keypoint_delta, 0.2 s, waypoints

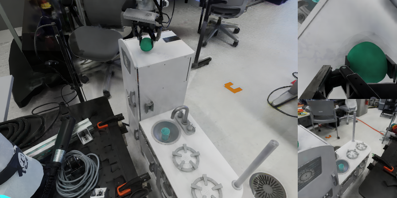R -9 461 807, -2 100 -3, -93 0 38, 56. Camera 874, 0 72 69, 100 0 0

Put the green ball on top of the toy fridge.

R499503499528500487470500511
